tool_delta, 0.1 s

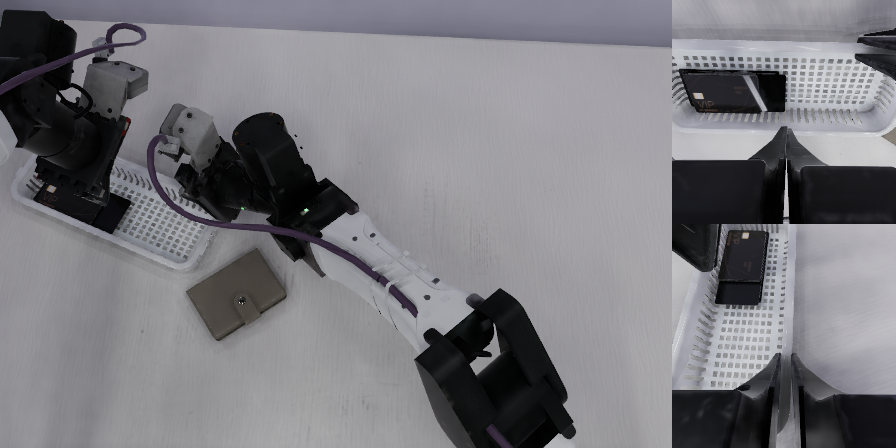R -193 710 345, -87 36 33, 35 0 94, 11. L -284 665 317, 9 97 23, 93 0 -36, 0. Camera 752, 0 92 38, 100 0 0

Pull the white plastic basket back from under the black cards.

R506498495501500501489 L490504519500496499500
